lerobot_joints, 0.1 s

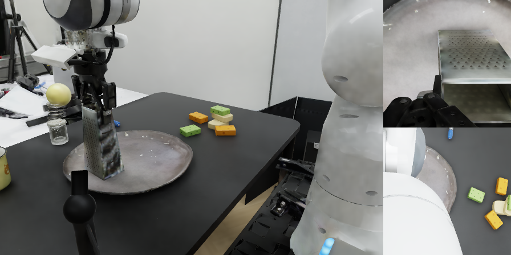R joints -4 16 4 -123 -2 138 97, 566 7 153, 0 1 -100, 100 -9 -1, 69. Camera -17 438 427, 52 -75 -40, -82 -57 1
{"j1.pos": -3.7, "j2.pos": 15.9, "j3.pos": 4.5, "j4.pos": -123.2, "j5.pos": -1.9, "j6.pos": 138.3, "j7.pos": 97.4, "grip.pos": 78}

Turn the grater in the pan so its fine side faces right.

{"j1.pos": -3.5, "j2.pos": 15.0, "j3.pos": 4.4, "j4.pos": -124.4, "j5.pos": -2.9, "j6.pos": 139.2, "j7.pos": 97.3, "grip.pos": 33}
